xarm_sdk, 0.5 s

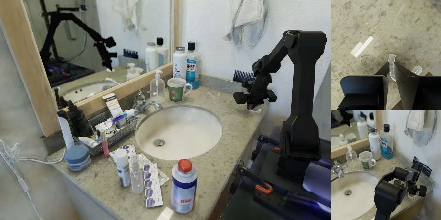R 209 -371 15, 18 -20 -96, -75 -67 0, 6. Camera 63 551 496, 50 -71 -51, -82 -57 0
arm.set_servo_cartesian([208.6, -371.0, 14.6, -180.0, -15.3, -48.2])
arm.set_gripper_position(55)

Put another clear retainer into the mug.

arm.set_servo_cartesian([220.8, -362.3, 40.1, -180.0, -15.3, -48.2])
arm.set_gripper_position(0)
